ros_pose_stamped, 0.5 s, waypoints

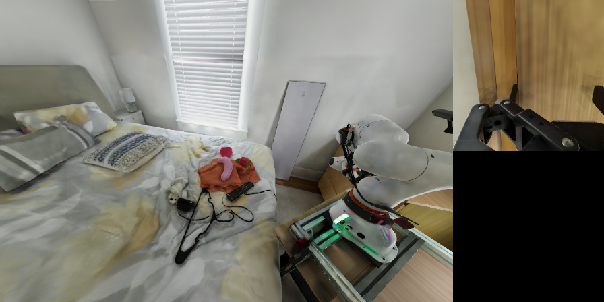R 130 -718 -38, -62 -73 -30, 22 21 -95, 89. Camera -56 649 693, 75 -36 -56, -41 -91 3
pose: {position: {x: 0.1303, y: -0.7180, z: -0.0383}, orientation: {x: -0.289, y: -0.752, z: 0.559, w: 0.196}}
gripper: {position: 0.0888}

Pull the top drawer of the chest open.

pose: {position: {x: 0.1714, y: -0.6702, z: -0.0578}, orientation: {x: -0.301, y: -0.809, z: 0.477, w: 0.165}}
gripper: {position: 0.0883}
